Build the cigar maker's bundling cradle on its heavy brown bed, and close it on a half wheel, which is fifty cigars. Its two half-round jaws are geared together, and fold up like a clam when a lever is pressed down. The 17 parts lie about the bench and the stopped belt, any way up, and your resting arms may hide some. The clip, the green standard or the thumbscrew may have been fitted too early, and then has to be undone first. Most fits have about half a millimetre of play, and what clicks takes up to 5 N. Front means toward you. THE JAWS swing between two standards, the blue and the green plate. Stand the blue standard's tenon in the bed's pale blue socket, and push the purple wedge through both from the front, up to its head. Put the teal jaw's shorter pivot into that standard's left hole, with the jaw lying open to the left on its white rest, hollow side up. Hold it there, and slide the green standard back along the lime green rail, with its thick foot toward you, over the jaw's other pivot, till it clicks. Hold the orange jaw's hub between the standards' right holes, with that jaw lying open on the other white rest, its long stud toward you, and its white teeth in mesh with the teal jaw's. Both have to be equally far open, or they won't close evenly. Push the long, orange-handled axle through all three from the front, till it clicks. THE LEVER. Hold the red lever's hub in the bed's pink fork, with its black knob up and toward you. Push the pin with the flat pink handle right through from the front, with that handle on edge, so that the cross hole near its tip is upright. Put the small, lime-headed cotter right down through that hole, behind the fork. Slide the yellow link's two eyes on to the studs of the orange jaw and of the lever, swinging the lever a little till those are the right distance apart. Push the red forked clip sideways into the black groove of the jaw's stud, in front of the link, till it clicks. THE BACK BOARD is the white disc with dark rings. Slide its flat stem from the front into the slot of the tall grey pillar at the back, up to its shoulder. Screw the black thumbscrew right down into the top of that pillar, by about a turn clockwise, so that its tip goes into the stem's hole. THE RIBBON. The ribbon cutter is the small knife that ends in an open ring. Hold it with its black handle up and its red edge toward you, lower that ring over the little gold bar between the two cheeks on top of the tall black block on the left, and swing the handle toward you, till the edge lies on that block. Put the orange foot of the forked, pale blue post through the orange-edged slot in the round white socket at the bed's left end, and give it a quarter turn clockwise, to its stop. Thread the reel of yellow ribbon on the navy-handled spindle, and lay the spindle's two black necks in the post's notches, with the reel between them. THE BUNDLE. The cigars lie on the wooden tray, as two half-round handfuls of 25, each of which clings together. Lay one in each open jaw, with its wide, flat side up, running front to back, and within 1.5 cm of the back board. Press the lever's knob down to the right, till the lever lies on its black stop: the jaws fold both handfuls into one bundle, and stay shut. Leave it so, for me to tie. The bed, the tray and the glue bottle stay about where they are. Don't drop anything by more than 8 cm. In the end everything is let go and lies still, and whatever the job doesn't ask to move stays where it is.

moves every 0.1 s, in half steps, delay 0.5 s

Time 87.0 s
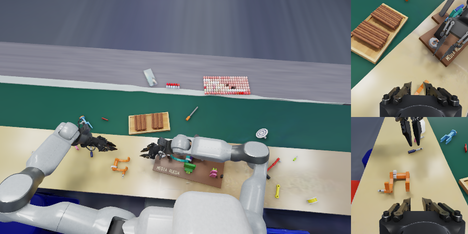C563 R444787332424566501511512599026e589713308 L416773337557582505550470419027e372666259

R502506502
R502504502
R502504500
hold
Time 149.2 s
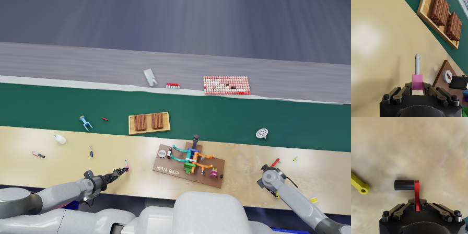C563 R646812315538587532438498579009e646690222 L431790311549573548566433534023e375654249

L533516490505496482490e472556476
L557524484506496474490e464586468
L585530481506498468490e462612468
L617530479508504461490e467634478
L649524475507510457490e478650493
L674514467509516455490e491658515
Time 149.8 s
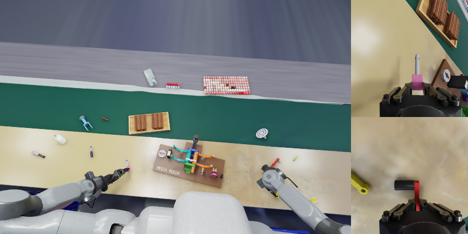C563 R646812315538587532438498579009e646690222 L433791311552570549563430534023e373659248

L696496460511524455490e508656538
L701482446511530457490e526648559
L694466436512536461490e539630574
L676460425512540467490e549608583
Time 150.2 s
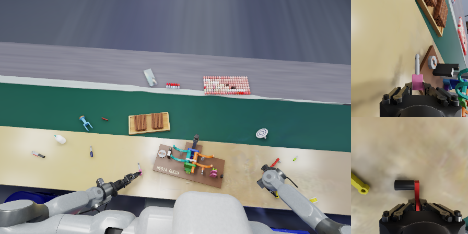C563 R646812315538587532438498579009e646690222 L454797306568553551544415529023e367682244

L648458423514538471490e553586585
L614464427513534477490e553564577
L578476439509528485490e542542560
L544486463505516492490e526522536
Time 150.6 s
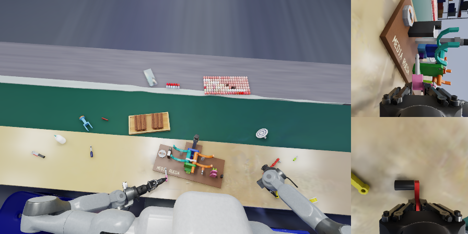C563 R646812315538587532438498579009e646690222 L493795297588525539520403516023e369712251

L515496485502506496490e511508515
L502502496
hold
hold
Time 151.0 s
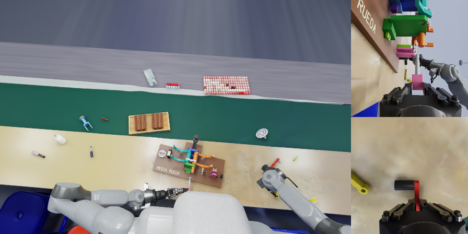C563 R646812315538587532438498579009e646690222 L521786282599504517504400504023e378729266

hold
L516508503e511512509
L555522517500502502490e538542528
L602536532e573572546
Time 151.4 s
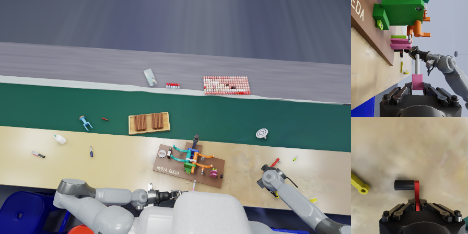C563 R646812315538587532438498579009e646690222 L525785279599501512501400502023e382731270

L633534540e597586552
L630528534e601578544
L590516523e572550528
L537508512e531520510
L506506506
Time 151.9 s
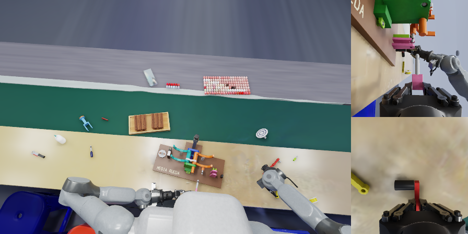C563 R646812315538587532438498579009e646690222 L533788281599502511502400502023e387736274

L498502504
hold
hold
hold
